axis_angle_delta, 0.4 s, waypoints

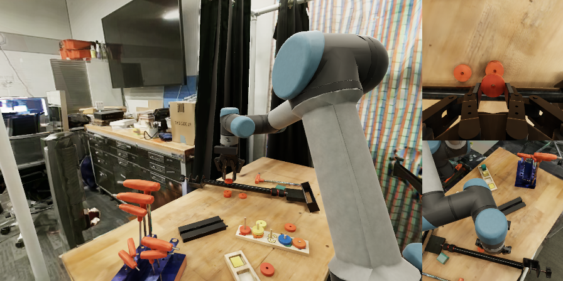R 627 -196 87, 1 0 -100, 89 46 1, 33. Camera 84 462 465, 68 -69 -24, -71 -70 -2

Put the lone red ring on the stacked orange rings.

position: 0.1 0.6 -0.7; rotation: 0.55 0.84 0.00 0.5; gripper: 0.0
